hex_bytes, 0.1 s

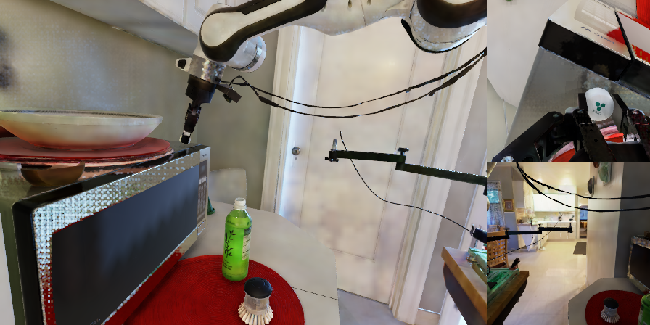R -159 97 732, -28 95 11, 16 16 -97, 29. Camera 428, 2 21 98, 100 -7 0

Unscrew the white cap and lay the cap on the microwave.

8008008007FC7F9807FFA
